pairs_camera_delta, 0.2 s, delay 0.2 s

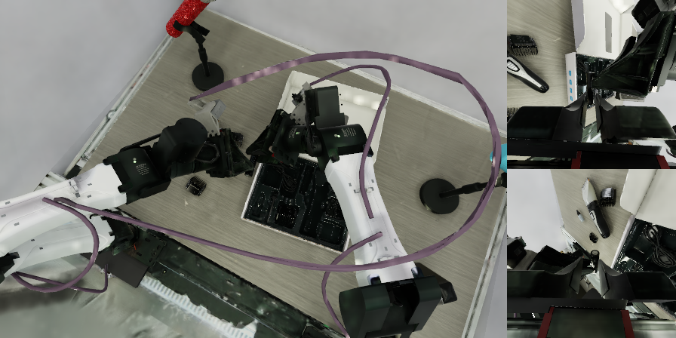R 10 -38 640, -66 -8 75, 66 41 63, 35. L -19 -13 635, 73 -20 66, 67 3 -74, 17. Camera 770, -1 -26 -97

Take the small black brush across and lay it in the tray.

R: position x=-8 y=+5 z=+20 rotation rx=-1.0 ry=+0.9 rz=-0.1 grip=+1 | L: grip=-7
